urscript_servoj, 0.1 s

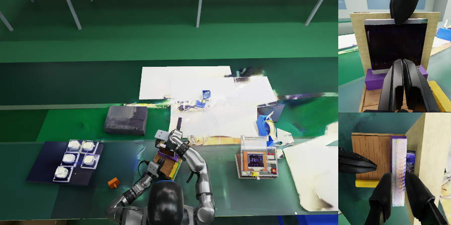R joints -113 -20 77 46 35 69 68, 351 4 206, 10 28 -95, 92 -40 -2, 16. L joints -23 43 -44 -13 -35 -9 14, 309 26 158, 82 -57 1, -57 -82 -1, 2. Camera -97 -6 1178, 57 0 -82, -1 -100 -1
servoj([-1.9762, -0.3533, 1.3360, 0.7967, 0.6193, 1.1982, 1.1815]) # right
rq_move(204) # right
servoj([-0.4026, 0.7434, -0.7706, -0.2234, -0.6164, -0.1624, 0.2449]) # left
rq_move(249) # left

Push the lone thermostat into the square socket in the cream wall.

servoj([-1.9763, -0.3533, 1.3360, 0.7967, 0.6202, 1.1988, 1.1805]) # right
rq_move(255) # right
servoj([-0.4502, 0.7091, -0.7691, -0.1656, -0.6404, -0.1432, 0.2216]) # left
